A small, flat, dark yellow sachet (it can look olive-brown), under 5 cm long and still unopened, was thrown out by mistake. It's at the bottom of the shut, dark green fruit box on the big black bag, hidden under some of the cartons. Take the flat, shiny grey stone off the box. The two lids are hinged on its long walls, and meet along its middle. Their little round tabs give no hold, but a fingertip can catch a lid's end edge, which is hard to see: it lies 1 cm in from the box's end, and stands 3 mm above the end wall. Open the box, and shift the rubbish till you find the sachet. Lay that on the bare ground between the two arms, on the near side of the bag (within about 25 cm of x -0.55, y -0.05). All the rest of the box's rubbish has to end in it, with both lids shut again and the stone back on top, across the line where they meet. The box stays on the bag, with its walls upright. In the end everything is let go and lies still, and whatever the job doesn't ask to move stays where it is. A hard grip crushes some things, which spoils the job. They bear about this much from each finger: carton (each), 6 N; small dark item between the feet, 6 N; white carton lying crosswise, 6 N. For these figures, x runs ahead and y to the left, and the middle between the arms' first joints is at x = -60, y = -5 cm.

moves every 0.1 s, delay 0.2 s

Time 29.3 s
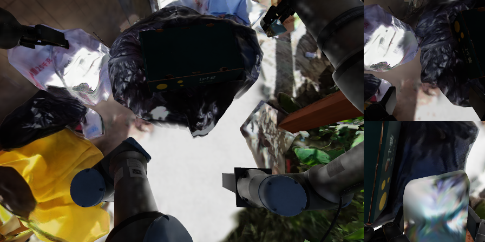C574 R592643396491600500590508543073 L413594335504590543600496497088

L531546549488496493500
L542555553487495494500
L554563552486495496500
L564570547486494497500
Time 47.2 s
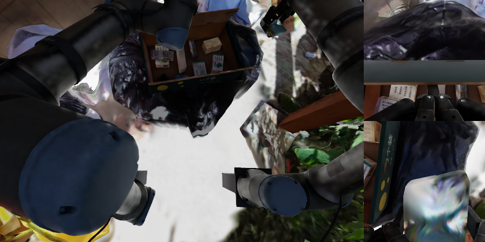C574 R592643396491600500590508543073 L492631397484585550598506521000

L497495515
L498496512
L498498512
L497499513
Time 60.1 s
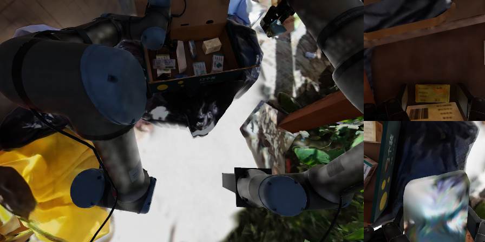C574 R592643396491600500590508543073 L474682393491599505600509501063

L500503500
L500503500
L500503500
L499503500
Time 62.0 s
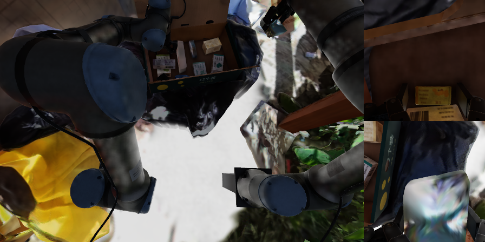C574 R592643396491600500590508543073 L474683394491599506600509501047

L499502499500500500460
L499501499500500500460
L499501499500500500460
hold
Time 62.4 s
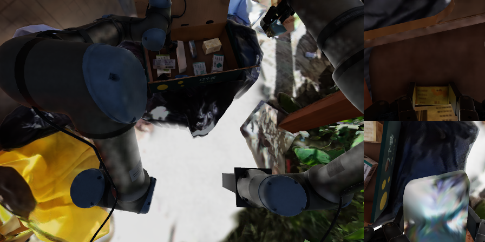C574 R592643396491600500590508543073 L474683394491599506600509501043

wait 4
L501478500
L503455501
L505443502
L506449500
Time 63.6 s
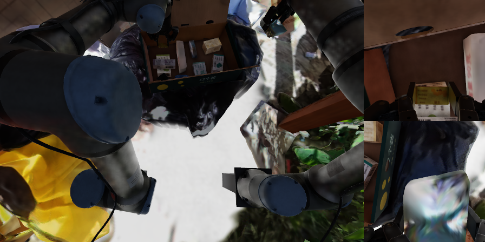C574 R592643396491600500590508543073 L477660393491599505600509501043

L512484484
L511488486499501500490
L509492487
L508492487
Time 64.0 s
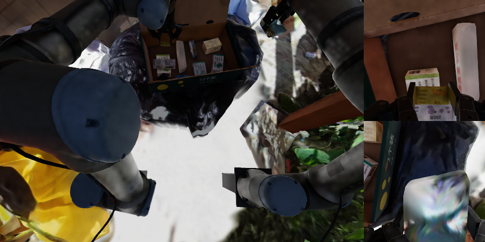C574 R592643396491600500590508543073 L481654387491600504600509499043

L508491488
L508492487
L509492487499501500490
L508492488
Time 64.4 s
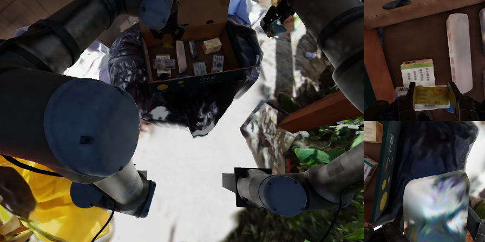C574 R592643396491600500590508543073 L484651383491600504600509499043

L508492489
L508491489
L509492488500501500490
L509492487
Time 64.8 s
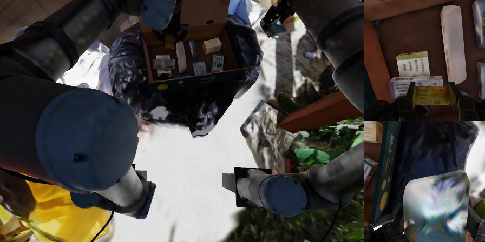C574 R592643396491600500590508543073 L486648380491600504600509498043

L509492487
L508492487499501500490
L508492487
L507493489
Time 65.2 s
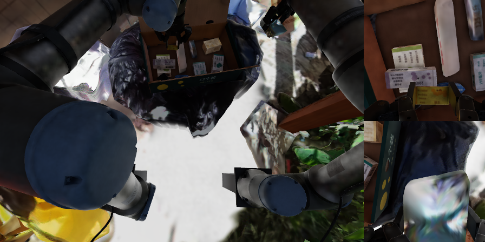C574 R592643396491600500590508543073 L490645375491600504600509497043

L508492489
L508492488
L509492487499501500490
L509492487
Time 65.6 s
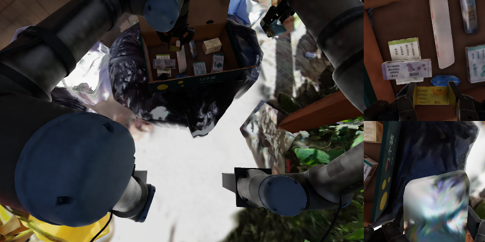C574 R592643396491600500590508543073 L492642371491600503600509496043

L509492488
L509491488
L508491488500501499490
L508492489
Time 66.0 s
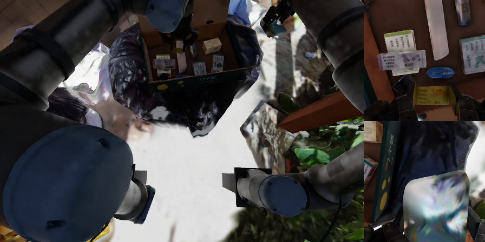C574 R592643396491600500590508543073 L495639367491600503599509495043

L508492488499501500490
L508493488
L508491488
L508491488500501500490
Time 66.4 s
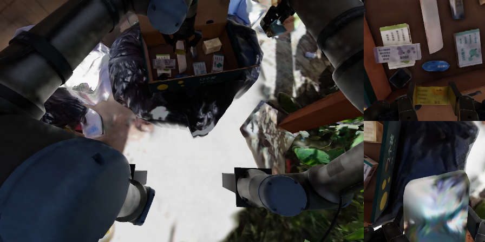C574 R592643396491600500590508543073 L498637363491600502599509494043

L509491487
L509491488
L508491488499501500490
L507492489
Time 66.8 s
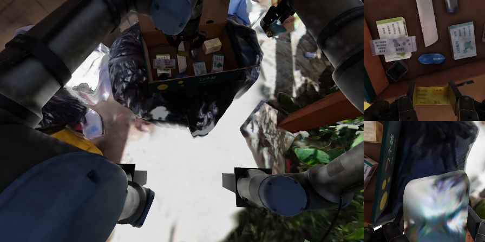C574 R592643396491600500590508543073 L501633358491600502599509493043

L508492489
L509492489
L509491488
L509491487500501499490
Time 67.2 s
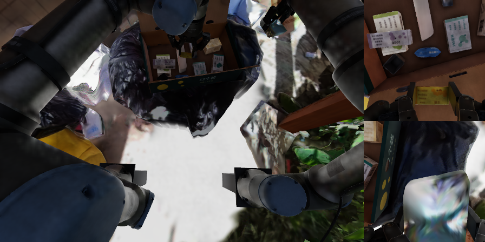C574 R592643396491600500590508543073 L504631354491600501599509493043

L509491487
L509491488
L508492488499501500490
L508491489
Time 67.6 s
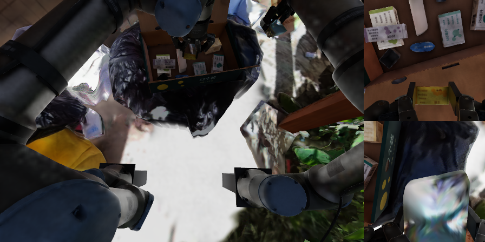C574 R592643396491600500590508543073 L507628350492600501599508492043

L507492489
L507493490
L506494491
L506494492
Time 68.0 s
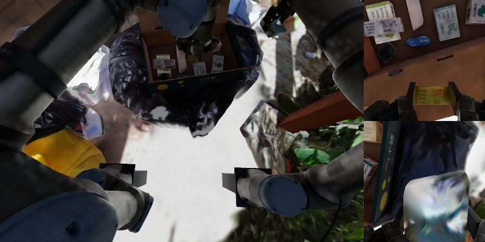C574 R592643396491600500590508543073 L509625346492600501599508491043

L505495493499501500490
L505495494
L504496494
L504497495
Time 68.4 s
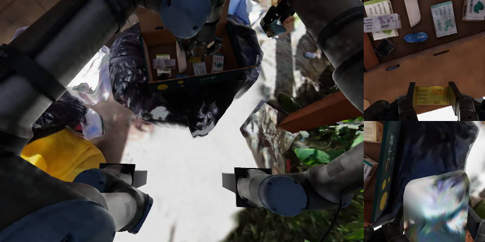C574 R592643396491600500590508543073 L511623344492600501599508490043

L504497495
L504496495
L503497496
L502497496
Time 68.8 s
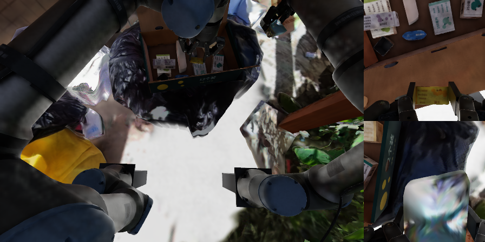C574 R592643396491600500590508543073 L512622342492600500599508490043

L502498497
L503497496
L503498497
L502498497
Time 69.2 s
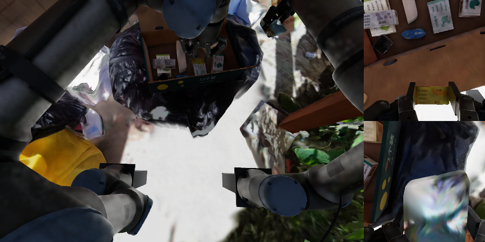C574 R592643396491600500590508543073 L513622341492600500599508490043

L502498497
L502498497
L502498497
L502498498
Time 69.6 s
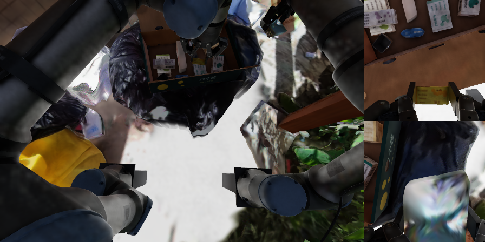C574 R592643396491600500590508543073 L513621341492600500599508490043

L502497497
L502498497
L502498497
L502498498
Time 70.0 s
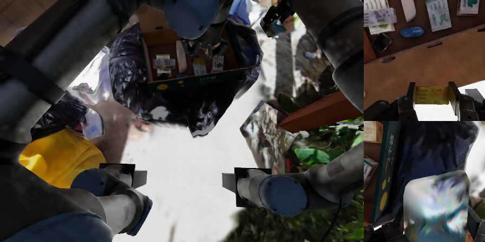C574 R592643396491600500590508543073 L514621340492600500599508490043

L502498498
L501499498
hold
hold
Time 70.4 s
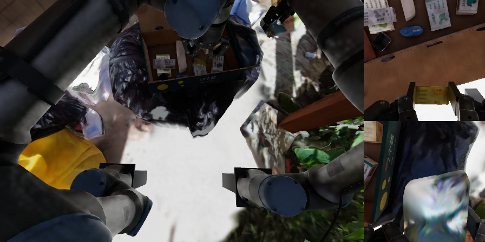C574 R592643396491600500590508543073 L514620339492600500599508490043

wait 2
L502502496499501500490
L506510485500502500490
L511521468500504499490
L514532449501505499490
L514541434500506498490
L512549421500506498490
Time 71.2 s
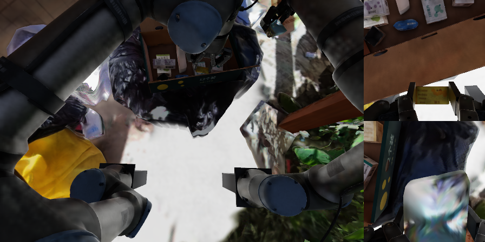C574 R592643396491600500590508543073 L518627329492600500599508486043

L506555411500507497490
L498558404500507498490
L488561401500508498490
L479561402500508498490
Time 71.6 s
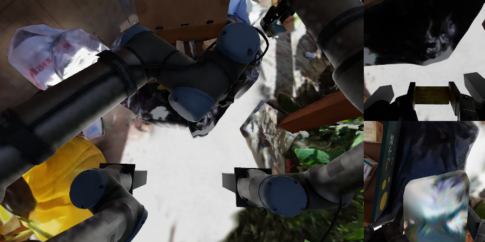C574 R592643396491600500590508543073 L521646298495600501597505478043

L472559407500508497490
L466555415499507497490
L464549426499506498490
L465540440499505499490
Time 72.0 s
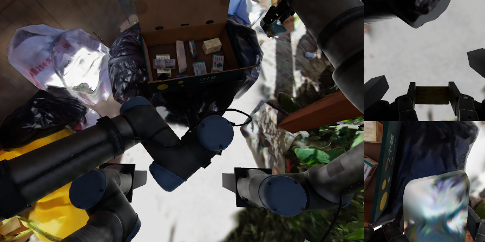C574 R592643396491600500590508543073 L510670259499600501594501467043

L472530456500504499490
L482518474
L492508489
L498501498
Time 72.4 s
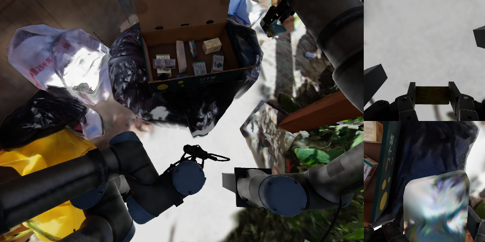C574 R592643396491600500590508543073 L501680245500600500593500463043

L500500500
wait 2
L501501501
L505504503
L510508505
L516512509
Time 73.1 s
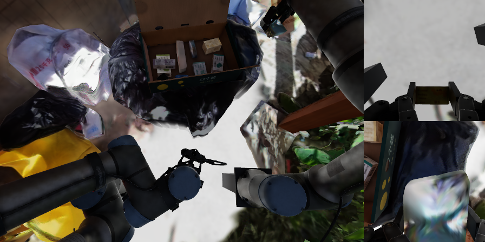C574 R592643396491600500590508543073 L501681244500600500593500463043

L521516511500501500490
L525522513
L528528514
L530534515500501500490
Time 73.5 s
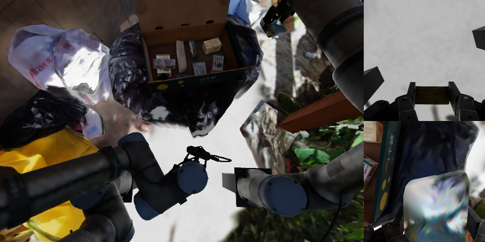C574 R592643396491600500590508543073 L507687248500600500593500462043

L531541515
L530548514500502500490
L528555513
L525561511500502500490
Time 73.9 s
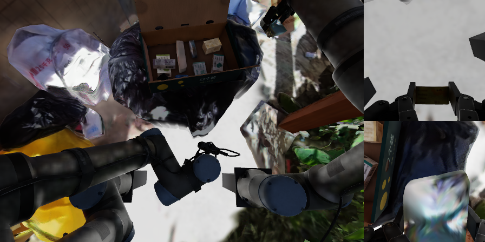C574 R592643396491600500590508543073 L518701253500600500592500461043

L521568509
L516573506500502500490
L511576503
L505578499500502500490
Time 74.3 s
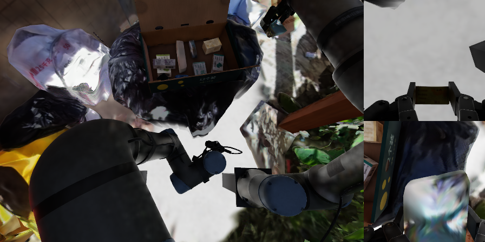C574 R592643396491600500590508543073 L526725257500600500592500460043

L498578495
L491578492500502500490
L485575489
L480572486499502500490
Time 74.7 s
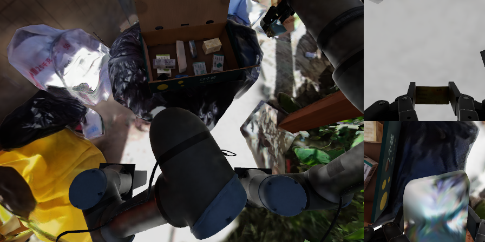C574 R592643396491600500590508543073 L527754256500600500591500458043

L476567484
L473561484500502500490
L472554484
L472546485
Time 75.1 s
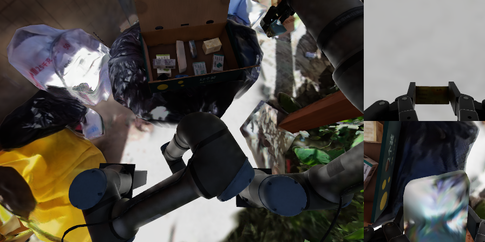C574 R592643396491600500590508543073 L518779251500600500590500456043

L475538486
L478530488
L484521491500501500490
L489513494
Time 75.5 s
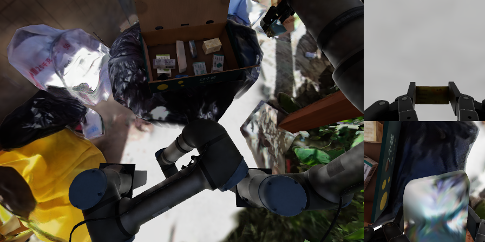C574 R592643396491600500590508543073 L509794245500600500590500456043

L496505498
L499502500
hold
hold
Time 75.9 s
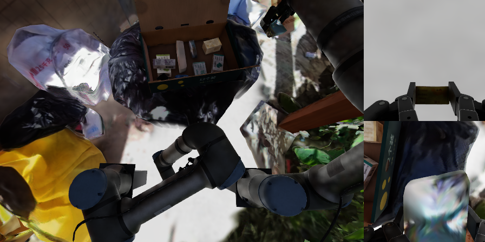C574 R592643396491600500590508543073 L506797244500600500589500455043

hold
L501501500
L500502500
L500503500
L499503500
L501503500
L500503500
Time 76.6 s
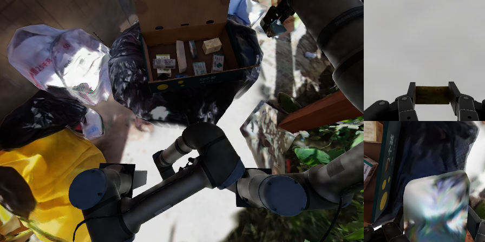C574 R592643396491600500590508543073 L507797244500600500589500455043

L500503500
L499503499
hold
hold
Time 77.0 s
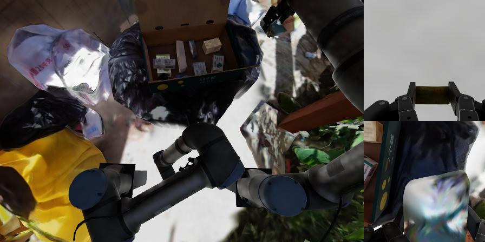C574 R592643396491600500590508543073 L507798244500600500589500455043

hold
hold
L500500500500500500516
L500500500500500500516
L500500500500500500516
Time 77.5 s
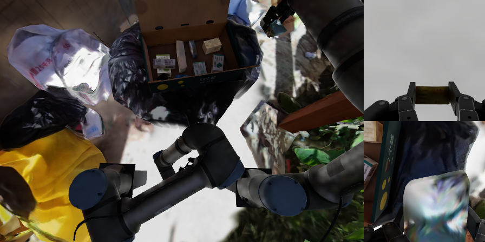C574 R592643396491600500590508543073 L507799244500600500589500455045

L500500500500500500511
hold
hold
hold
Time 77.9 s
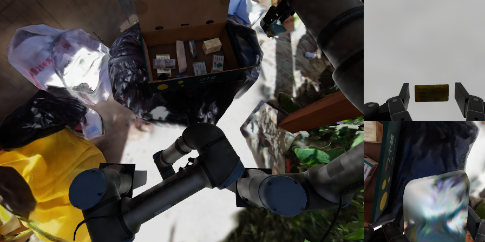C574 R592643396491600500590508543073 L507799244500600500589500455058

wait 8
L500476501
L500453502
L500435505500498500500
L500436507500497501500
L499436510500491501489
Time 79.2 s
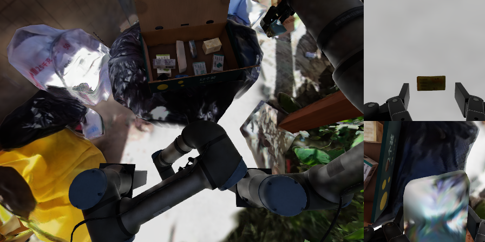C574 R592643396491600500590508543073 L506785244500600500589500455058

L498436512501487502489
L497437515501483502480
L497437515501484502491
L497437516501484501483
